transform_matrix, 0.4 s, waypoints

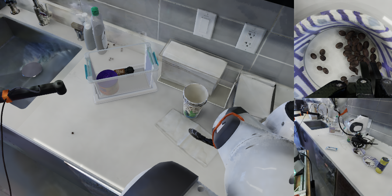R 591 1 59, 5 4 -100, -75 66 -1, 6. Camera 156 31 851, 40 40 -83, 71 -71 0
matrix: -0.656 -0.753 0.050 0.591 -0.752 0.658 0.040 0.001 -0.063 -0.012 -0.998 0.059; gripper: 0.006

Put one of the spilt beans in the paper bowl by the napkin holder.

matrix: -0.641 -0.765 0.064 0.616 -0.762 0.644 0.069 -0.002 -0.094 -0.005 -0.996 0.054; gripper: 0.000
